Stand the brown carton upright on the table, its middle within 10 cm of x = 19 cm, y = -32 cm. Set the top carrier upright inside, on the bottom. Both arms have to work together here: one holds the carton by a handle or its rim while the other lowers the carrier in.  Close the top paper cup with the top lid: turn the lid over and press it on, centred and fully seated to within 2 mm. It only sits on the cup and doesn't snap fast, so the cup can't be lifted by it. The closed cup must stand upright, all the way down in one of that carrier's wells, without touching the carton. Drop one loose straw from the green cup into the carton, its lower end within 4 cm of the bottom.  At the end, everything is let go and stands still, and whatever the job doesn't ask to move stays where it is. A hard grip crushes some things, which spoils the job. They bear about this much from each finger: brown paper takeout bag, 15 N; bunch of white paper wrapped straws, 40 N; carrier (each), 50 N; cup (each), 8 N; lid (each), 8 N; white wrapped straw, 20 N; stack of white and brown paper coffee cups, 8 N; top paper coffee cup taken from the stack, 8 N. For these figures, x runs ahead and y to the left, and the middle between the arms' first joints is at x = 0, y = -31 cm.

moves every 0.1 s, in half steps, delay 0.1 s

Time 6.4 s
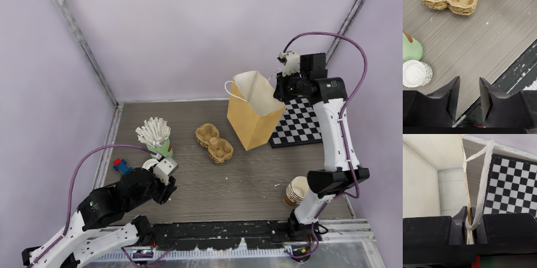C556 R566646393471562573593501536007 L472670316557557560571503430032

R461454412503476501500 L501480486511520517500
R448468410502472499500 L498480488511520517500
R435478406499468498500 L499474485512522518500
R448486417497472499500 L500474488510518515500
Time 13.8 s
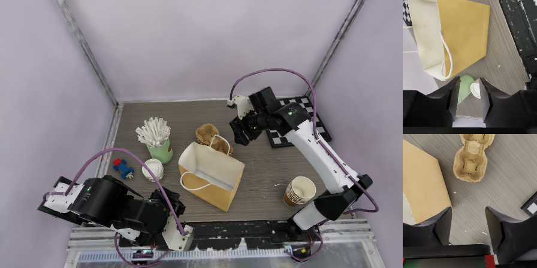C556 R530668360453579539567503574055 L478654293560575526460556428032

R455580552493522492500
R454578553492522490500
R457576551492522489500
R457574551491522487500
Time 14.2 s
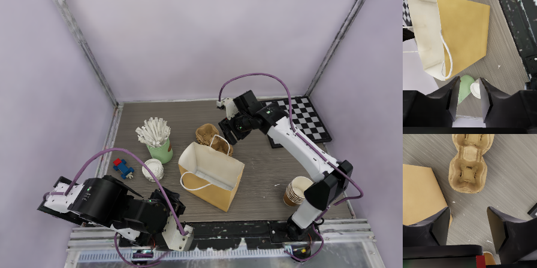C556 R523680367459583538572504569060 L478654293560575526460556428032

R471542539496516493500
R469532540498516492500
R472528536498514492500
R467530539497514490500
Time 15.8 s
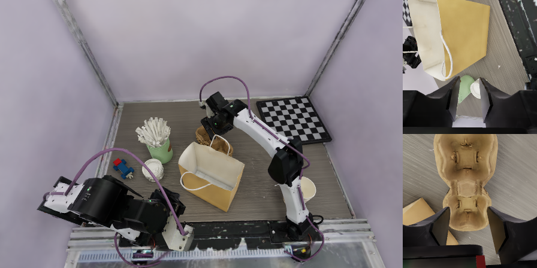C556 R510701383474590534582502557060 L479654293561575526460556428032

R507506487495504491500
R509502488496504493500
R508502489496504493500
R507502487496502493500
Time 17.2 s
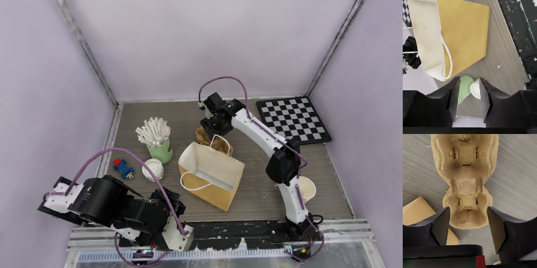C556 R510702382477592533583501556060 L479654294560575526461556427032

R484554520 L522506540506504511500
R485550519 L529510532506510511500
R485536519 L528510530505510509500
R485536519 L527514524504508507500
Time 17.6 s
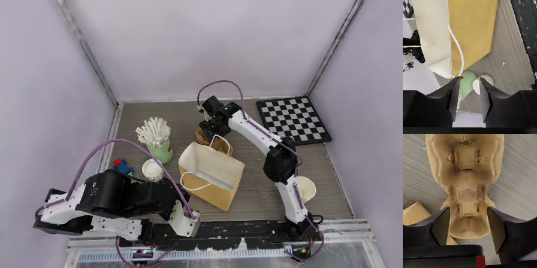C556 R509708383479593531583500556060 L480654301557577530463556426032

R485534519 L526520513503512505500
R487536518 L522524511501508506500
R490532515 L516528509502506508500
R491524512 L515526507502504508500
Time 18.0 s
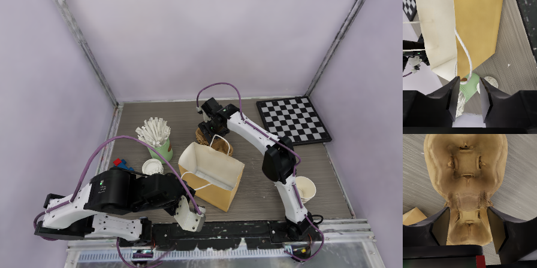C556 R508712385478592532583501556060 L483655303557577530461557427032

R494516510 L515528507501504506500
R496512509 L516530509501504506500
R495512507 L515532510501504506500
R497512506 L514530508499502507500
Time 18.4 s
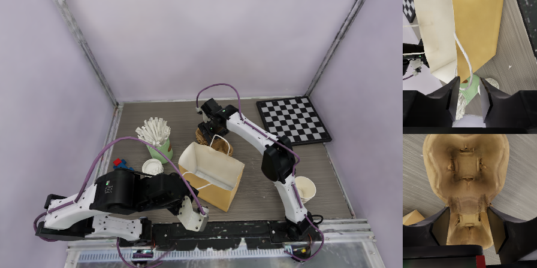C556 R507713386478592532583501556060 L485657304557577530460557428032

R497510506 L510524506499502507500
R498508505 L507518505501502506500
R499506503 L505518504501502506500
L502518504499502507500
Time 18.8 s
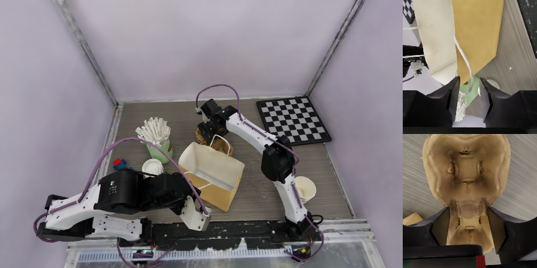C556 R507714386477592533583501556060 L486658304557577529460557428032

L500520504499502507500
L500520504500502509500
R501496502 L500516504499502507500
R501496502 L501510502
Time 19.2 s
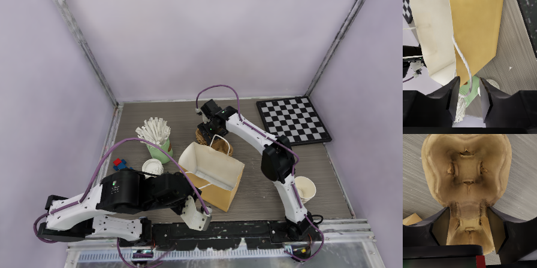C556 R507715386477592533583501556060 L487660304556578529459556428032

L500504500
R500496500
R499496498
hold
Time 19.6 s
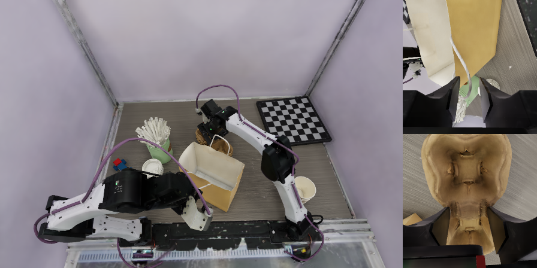C556 R507715386477592533583501556060 L487660305555579529458555428032

hold
R500496500500500500475 L500500500500500500475
R500496500500500500475 L500500500500500500475
R500496500500500500482 L500500500500500500483
R500496500500500500491
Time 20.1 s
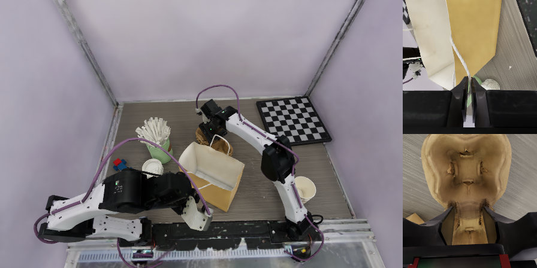C556 R507715386477592533583501556045 L487660305555579529458555428006

R500496500500500500491
R500496500500500500491
R500470500
R500444500504500503490
R498420501506500503490
R503414496506500503490
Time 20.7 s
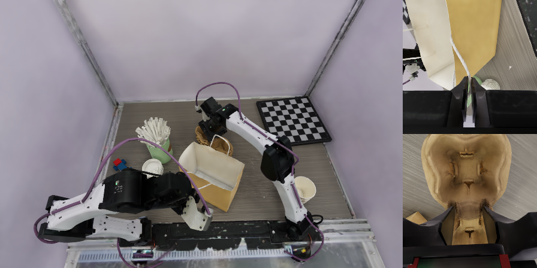C556 R506712387477591533583501556045 L487660305555579529458555428006

R508410486507496505490
R510410481508492507490
R521412463510486510490
R526392456515482515490
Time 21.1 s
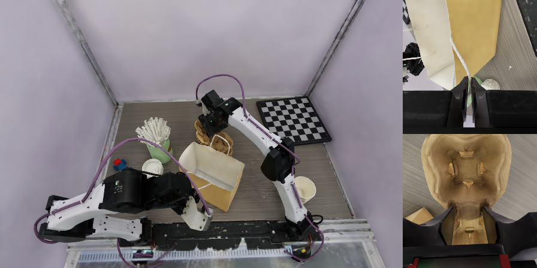C556 R506701388474589536583501556045 L487660305555579529458555428006

R527378453520480521490
R525370459523482522490
R526386463519484519490
R529404466514486513490
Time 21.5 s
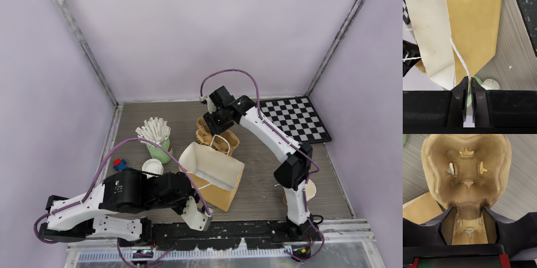C556 R510688380467586538578502562045 L487660305555579529458555428006

R526438472507490508490
R531440465505490504490
R534430458506490506490
R540408453509488509490
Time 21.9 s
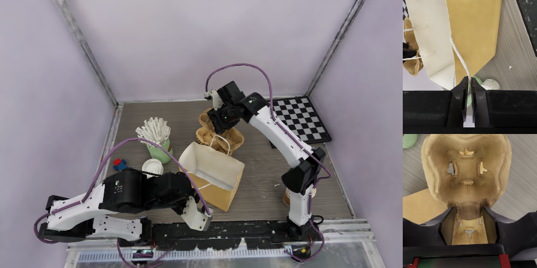C556 R514677376461583540575503566045 L487660305555579529457555428006

R533408461511490512490
R533396459515490515490
R532400455513490516490
R534402450512488514490
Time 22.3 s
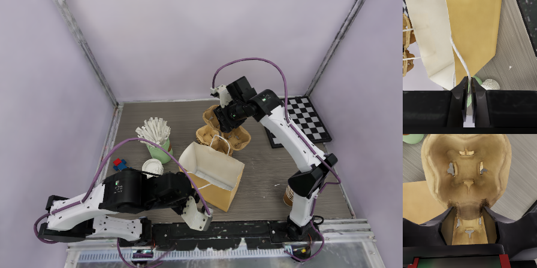C556 R518666372457580542573503569045 L487660305555579529457555428006

R528420460511490512490
R528416455512490514490
R529416452513490516490
R529406448516488516490
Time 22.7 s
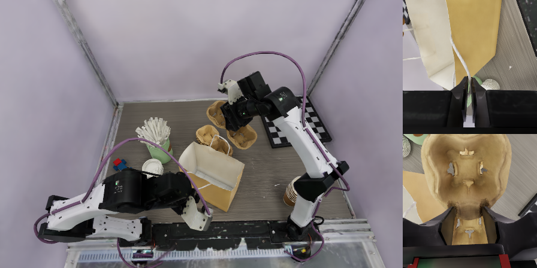C556 R522656367452576543570504571045 L487660305555579529457555428006

R523418455516490516490
R524414453517488518490
R522416449517488518490
R524408448518486520490
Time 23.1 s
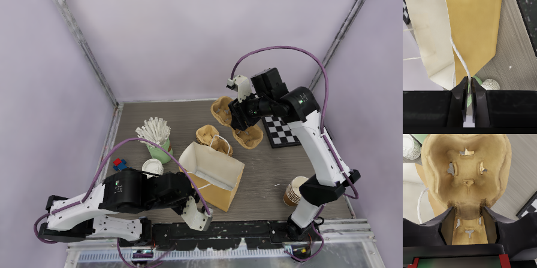C556 R526645362446570546567504574045 L487660305555579529457555428006

R519422455516488516490
R495432450515484515490
R476446447513480511490
R463454449510478510490
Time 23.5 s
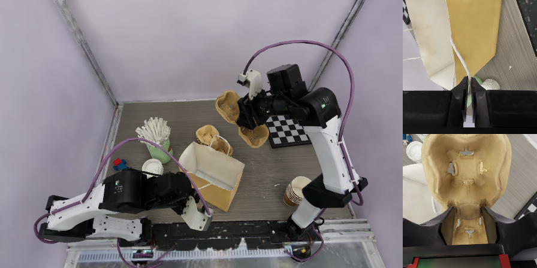C556 R528635357439563548564503577045 L487660305555579529457555428006

R463462457509480509490
R461482474505484504490
R462500484500486500490
R460508490499488498490
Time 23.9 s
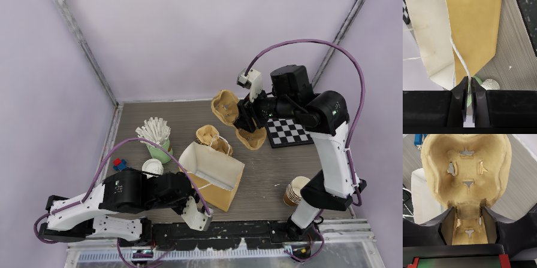C556 R524629350433558546557502582045 L487660305555579529457555428006

R466506491500490500490
R472502490503492501490
R476496493503494501490
R475496496503494501490
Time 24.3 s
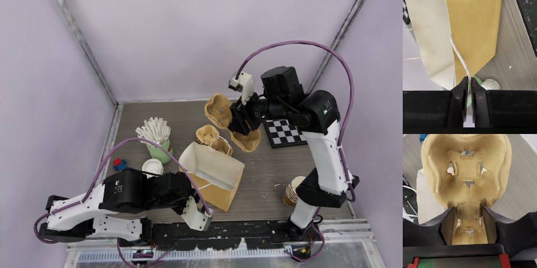C556 R519630349431559542553502584045 L487660305555579529457555428006

R474496498504496503490
R480502497
R487502498
R493490499506500503490
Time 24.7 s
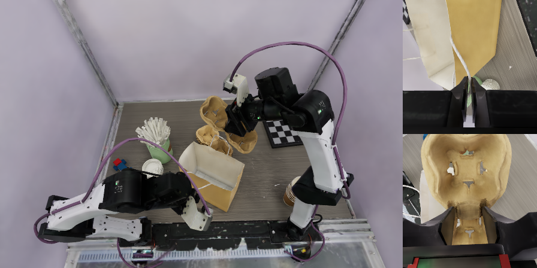C556 R517631348431560540551503586045 L487660305555579529457555428006

R494486501506500503490
R494486501505500504490
R494484501506500506490
R494494501
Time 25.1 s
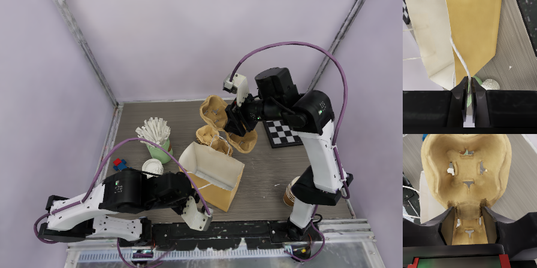C556 R516630348430559541551501586045 L487660305555579529457555428006

R494500501
R496492500
R500484500505500504490
R502486499
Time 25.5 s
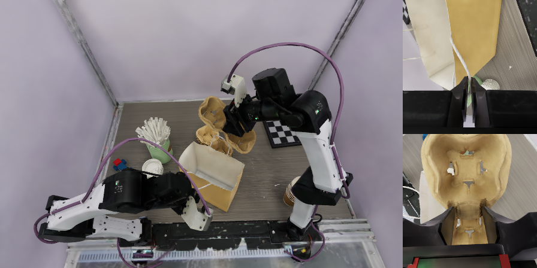C556 R515631348431560540551502586045 L487660305555579529457555428006

R504488498
hold
R498512501
R498512501
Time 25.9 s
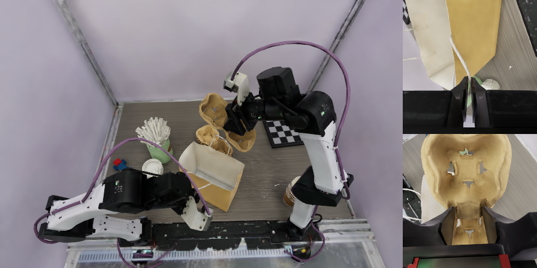C556 R516628348429557542551501586045 L487660305555579529457555428006

R500512500
R481518478495498496490
R462522455494498494490
R461520453495498496490
R458502448503500501490
R464496451504504503490
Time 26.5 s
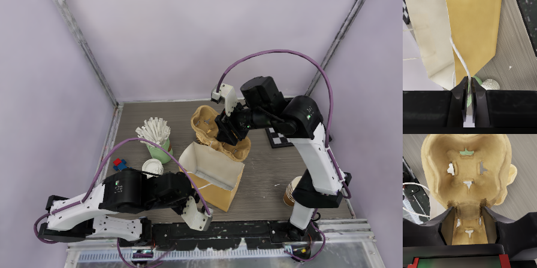C556 R509634341431563535547502588045 L487660305555579529457555428006

R464496451504504503490
R463524461495504491490
R472550481491508480490
R483554498490508478490
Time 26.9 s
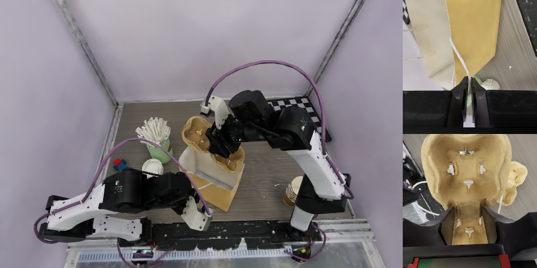C556 R504635332431564534545502589045 L487660305555579529457555428006

R488578502485508469490
R498588501483506464490
R506566499486504471490
R508572498486502471490
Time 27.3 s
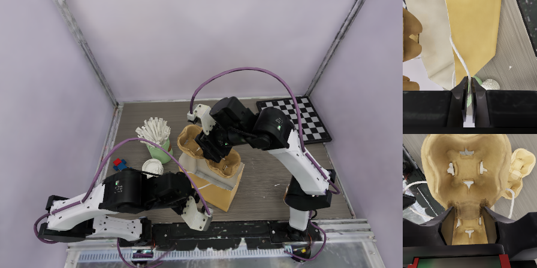C556 R500644332440574531548502588045 L487660305555579529457555428006

R511574499486502471490
R515576499486502471490
R513572500487502473490
R512570500488502474490
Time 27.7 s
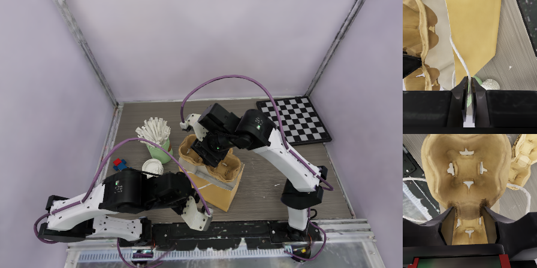C556 R500657331453585525548501588045 L487660305555579529457555428006

R510570501488502479490
R508578502490502482490
R506580503493502488490
R505568504
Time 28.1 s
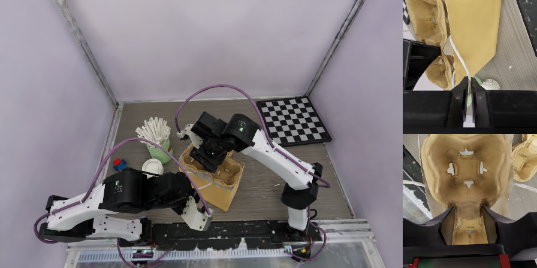C556 R502670331466592518548501587045 L487660305555579529457555428006

R500556504505502509490
R498556508508502514490
R494560510508502514490
R491556512508502514490
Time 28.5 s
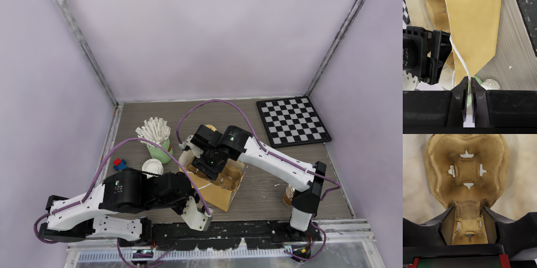C556 R504682329470594516548501587045 L487661305555579529457555428006

R489562513507500512490
R491568512507500512490
R494562510507502512490
R493564508507500512490
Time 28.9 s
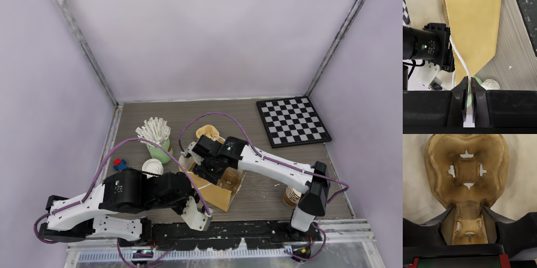C556 R504696329469594516548501587045 L487661305555579529457555428006

R491564509507500512490
R494560510506500511490
R496562509505500509490
R498556508505500509490
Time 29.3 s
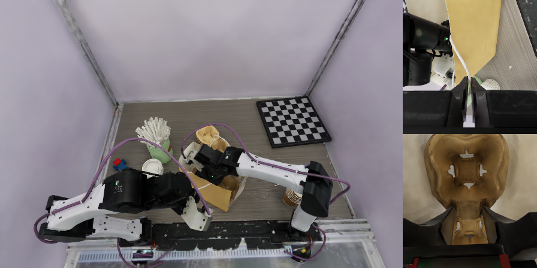C556 R503708329467593517548501587045 L487661305555579528457555428006

R499554507504500507490
R503542505503500505490
R503536505
R506534503
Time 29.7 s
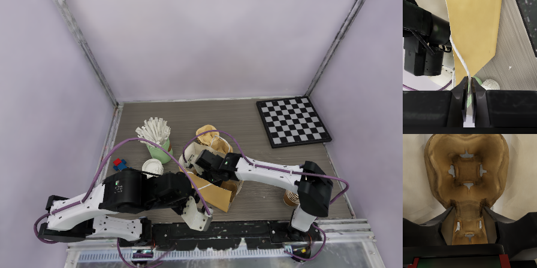C556 R502716330465592518548501587045 L487661304555579528457555428006

R508536502
R510528501
R509528500
R509530500
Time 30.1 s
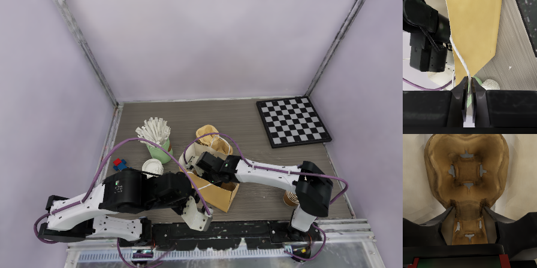C556 R502719330463591519548501587045 L487661304555579528457555428006

R509534500
R510536501
R510534501
R510528501
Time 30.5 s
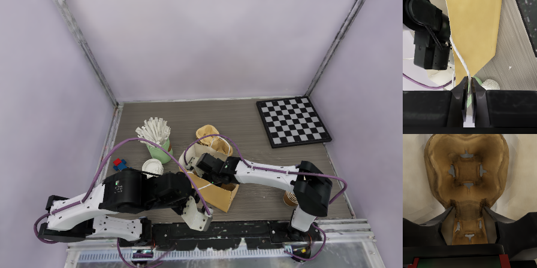C556 R502721330463591519548501587045 L487661304555579528457555428006

R512524500
R513522500
R513522500
R513522500
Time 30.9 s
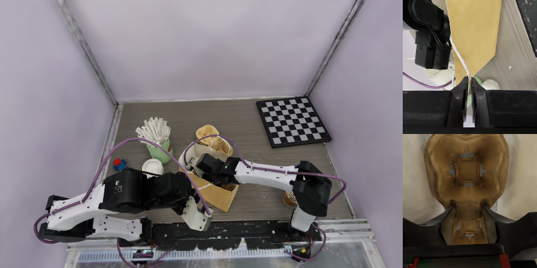C556 R501722330462590520548501587045 L487661304555579528457555428006

R513522500
R512520498
R512518498
R512514498
R511512499
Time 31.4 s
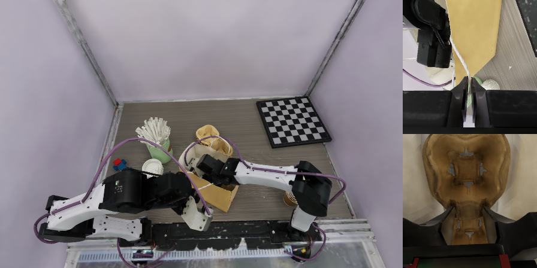C556 R502723330462590520548501587045 L487661304555579528457555428006

R509510500
R511510499
R508510498
R508508498
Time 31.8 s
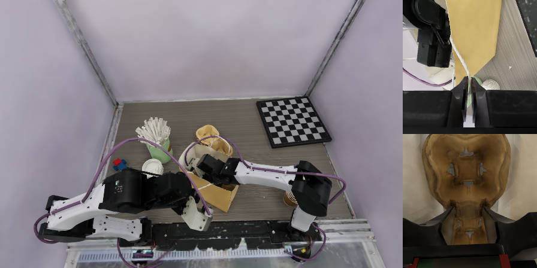C556 R502723330462590519548502588045 L487661304555579528457555428006

R508508498
R508506498
R508504498
R508504498
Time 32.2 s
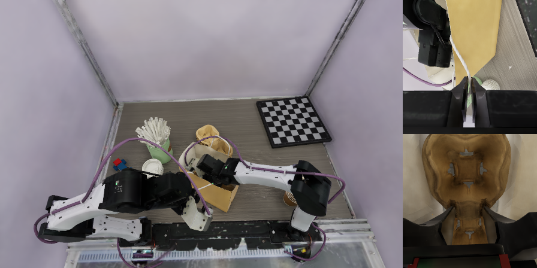C556 R502724330462591519548502588045 L487661304555579528457555428006

R508504498
R508504498
R508504498
R508504498
R508504498
R508504498
R508504498
R508504498500502496514
R508504498500502496510
R508502498500502496508
R498484501
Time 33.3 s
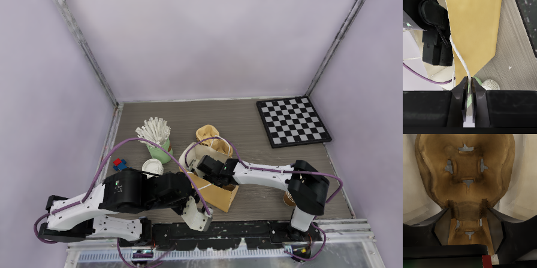C556 R503726330465592518548502587055 L487660304555579528457555428006

R498482501
R498482501
R496456500503498505500
R492430502505496509500
R492400502506496511489 L498500501500500500521
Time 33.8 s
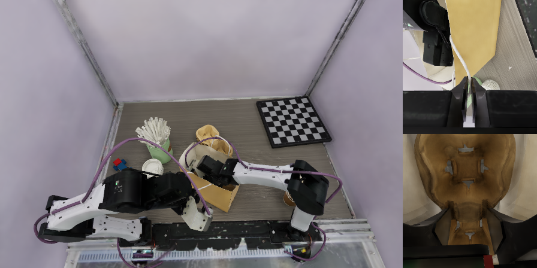C556 R504726329466592518549501587055 L487660304555579528457555428006

R486378503508496514489 L498500501501500502521
R478370505509498520492 L498500501500500500516
R476370506509498520492
R480374504508498519493
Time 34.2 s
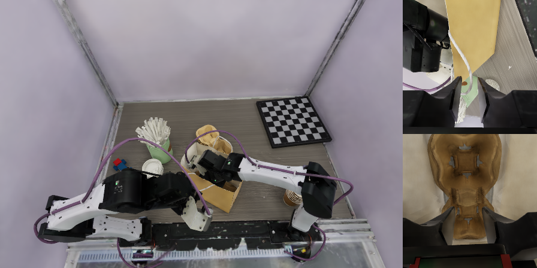C556 R506715329467592518548500588044 L487661304555579528457555428026

R481374503507498517495
R481400503504498516500
R483398502504498516500 L493486495
R484394500504498516500 L484474491
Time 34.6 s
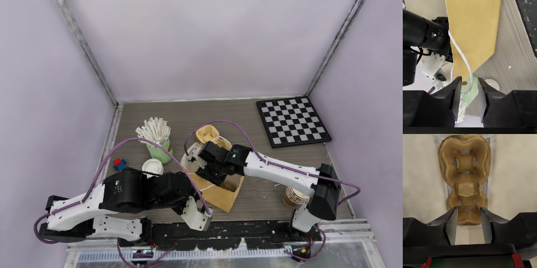C556 R505700330464591520548500588037 L487661304555579528457555428026

R481380499504498516500 L474462487
R478400501504498516500 L479460486
R484406500503498514500 L478466489498494496500
R486412496500498509500 L475476491496488497500
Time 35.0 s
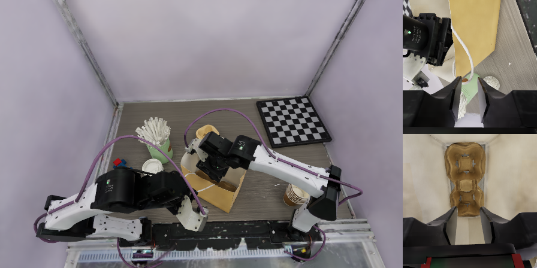C556 R505686330461589522548500588037 L484657304555579528457555429026

R483400498500498509500 L471474493494484497500
R479418500501498511500 L478476494494486494500
R486424496502498512500 L481486499492482493500
R495426491502498512500 L481496503489476492500
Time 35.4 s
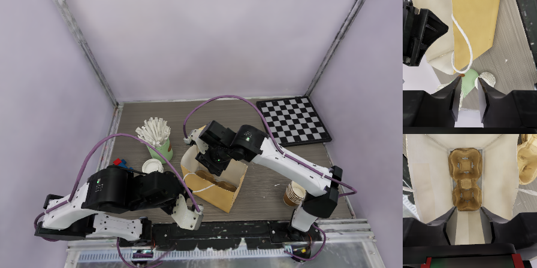C556 R505673330459588523548500588037 L480654303554579530462554425026

R492404493505498518500 L481498506485470490500
R485418497506498519500 L485498506486474492500
R512436493503508514500 L483502507485472490500
R538456491499518510500 L480504504483470489500
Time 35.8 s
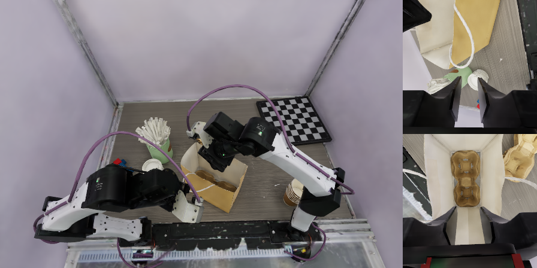C556 R506662330456586525549500587037 L478655305551579533472551419026

R545456491499522510500 L480504504483470489500
R560452492499530514500 L480508504481468490500
R574454494500534516500 L482512501479468491500
R575462495499536514500 L484514500479468491500
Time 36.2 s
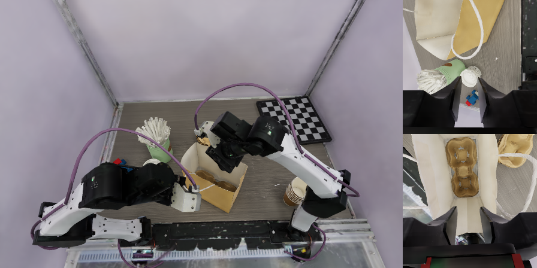C556 R513661328461588526554500584037 L475655307550579536485549414026

R579478494497538511500 L484516500481466490500
R574488494496538509500 L482514501481466490500
R568498495496538509500 L482514501481466490500
R571500496496538509508 L485512501483466489500
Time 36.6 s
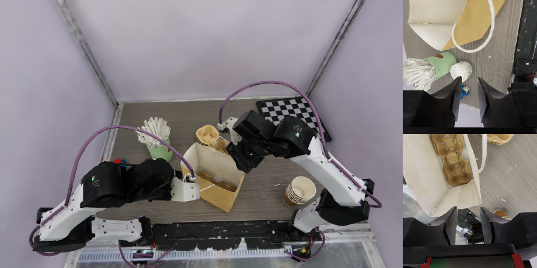C556 R530658326467589531570501572037 L472657309546580539504542409026

R571502496499540510508 L487514500483466489500
R569504497499538510506 L487514500483466489500
R569510497499538510506 L488512502483466489500
R568514499499538510506 L488512502484466488500
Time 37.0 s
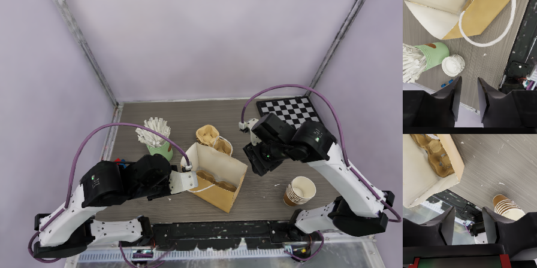C556 R544660325475591534582501557045 L469658311541581541521536409026

R568520499499538507500 L489514501484466488500
R566524500499536507505 L489514501484466488500
R564528499499534507500 L490512503486464487500
R563530502499534507500 L492512502486464487500
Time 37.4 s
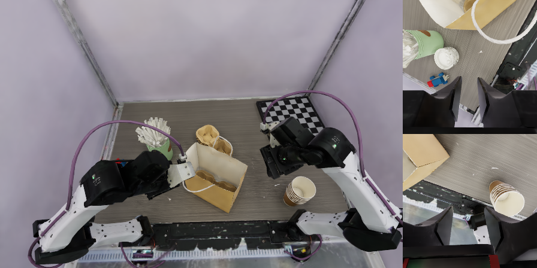C556 R558665323484592535592501540053 L466660312537582544538530412026

R537518505502522508500 L497508499490474490500
R533520507499518507500 L496508502490474490500
R536524508498518508500 L496508505490472490500
R551536506494522506500 L492512507490466490500
